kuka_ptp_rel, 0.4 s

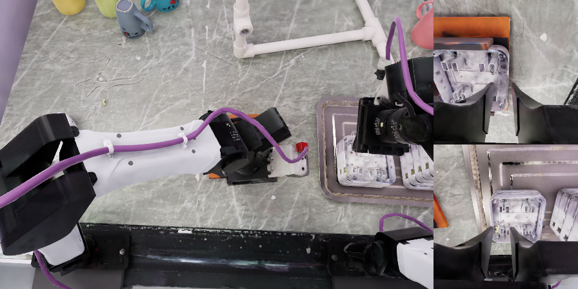R joints 10 66 45 -48 5 12, 218 -274 102, 37 -3 -93, -6 -100 0, 30. L joints -61 108 69 -32 6 25, 177 -32 32, 7 -34 -94, -100 -5 -5, 30. Camera -2 7 706, 34 3 -94, 3 -100 -2

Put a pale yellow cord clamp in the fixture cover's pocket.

L: PTP_REL {A1 0.14, A2 -0.44, A3 0.85, A4 -1.23, A5 0.07, A6 0.14}
L: GRIP(30.3)
